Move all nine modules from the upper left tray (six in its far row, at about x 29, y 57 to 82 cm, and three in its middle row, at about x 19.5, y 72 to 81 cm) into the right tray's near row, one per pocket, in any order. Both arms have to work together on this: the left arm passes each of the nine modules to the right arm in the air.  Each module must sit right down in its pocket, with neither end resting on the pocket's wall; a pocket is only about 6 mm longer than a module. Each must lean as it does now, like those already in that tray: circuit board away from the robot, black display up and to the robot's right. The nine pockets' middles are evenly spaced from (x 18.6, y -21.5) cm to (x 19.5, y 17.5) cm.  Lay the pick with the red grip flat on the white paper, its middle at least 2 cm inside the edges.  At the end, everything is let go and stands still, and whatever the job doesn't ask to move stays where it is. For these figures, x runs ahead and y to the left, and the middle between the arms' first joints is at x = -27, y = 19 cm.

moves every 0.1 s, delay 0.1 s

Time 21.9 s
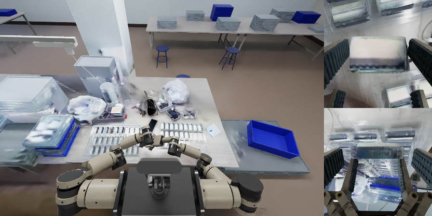C549 R473764380432569524479514403075e581732333 L463768382483597517521487597068e427719342

hold
hold
hold
R495505502
R490510504
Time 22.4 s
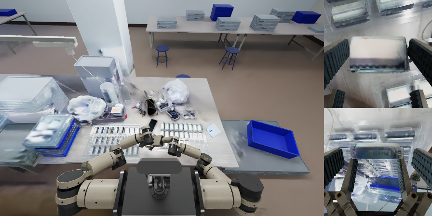C549 R473764380432569524479514403075e581732333 L463768382483597517521487597068e427719342

R491510503500500499500
R492508502
R495504502501499500489
R499501500501499500489e503495505
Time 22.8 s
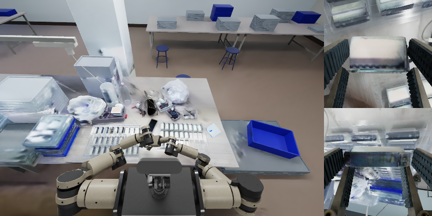C549 R469768381432569525479514403074e578730333 L463768382483597517521487597068e427719342

R500501500500500500492e504495505
R501501501500500499493
R500501500500500499493
R500500500500500500493
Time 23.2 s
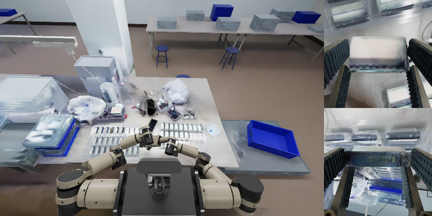C549 R468768381432569525480514403072e578729334 L463768382483597517521487597068e427719342

hold
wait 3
L500499500501501500514
L500499500501501500509
L493498500500500500507
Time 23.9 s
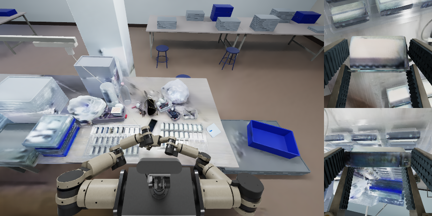C549 R468768381432569525480514403072e578729334 L463768382483597517521486597069e426719342

L486496499
R507501501 L472495504500499500500
R514502502499499500490 L459496509499498501500
R529503504498498500490 L448499514499497502500e469508505
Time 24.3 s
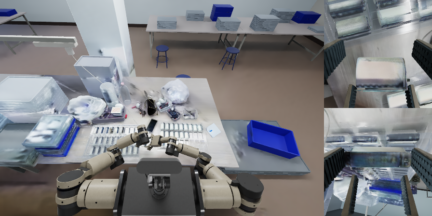C549 R471769381432569524480514403072e581730334 L454766383483597517521487597075e420721344

R543503507498497500490 L441501518499496502500e462507505
R554505509497496500490 L440501519499496502500
R560506510497496501504 L438500520499496502500
R562505512497496501500 L438501519499496502500
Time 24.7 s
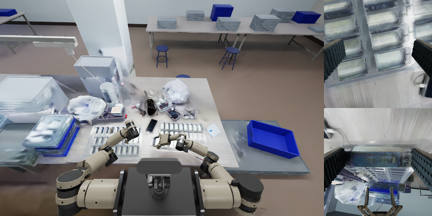C549 R490771384431570517486510401072e596733337 L429766391479597514516490598075e403723346

R563505511497496500490e536508495 L439500519499496502500
R564505512497497500490e532508493 L437500519499496502500
R561506510496496501504 L438500519499496502500
R553512510497497500500 L438500519498496502500
